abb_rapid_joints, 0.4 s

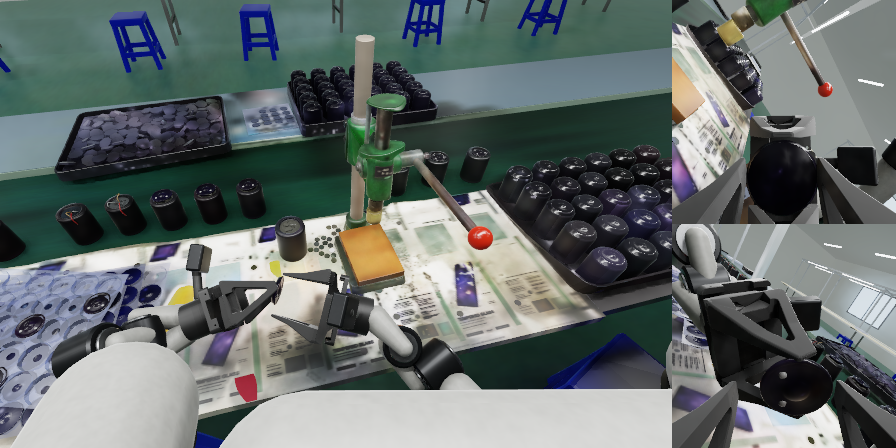R joints 26 22 -29 -118 -21 -33 -41, 345 138 138, 20 97 14, 84 -24 49, 61. L joints 36 27 34 -131 55 67 -77, 355 159 143, 33 -93 18, -51 -2 86, 44. Torso joints 599. Base. Camera 65 60 583, 70 0 -72, 0 -100 0
T_ROB_R: MoveAbsJ [26.3,22.3,-29.3,-117.8,-20.7,-32.8,-40.8], vmax, fine, tool0;
T_ROB_R: g_MoveTo 60.7;
T_ROB_L: MoveAbsJ [36.2,26.7,34.0,-131.0,55.0,67.2,-76.9], vmax, fine, tool0;
T_ROB_L: g_MoveTo 44.0;
Set_torso [598.8];
Set_base [0.0,0.0,0.0];

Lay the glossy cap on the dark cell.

T_ROB_R: MoveAbsJ [26.0,22.1,-29.4,-117.5,-20.8,-32.7,-40.6], vmax, fine, tool0;
T_ROB_R: g_MoveTo 61.7;
T_ROB_L: g_MoveTo 37.5;
Set_base [0.3,0.1,0.0];
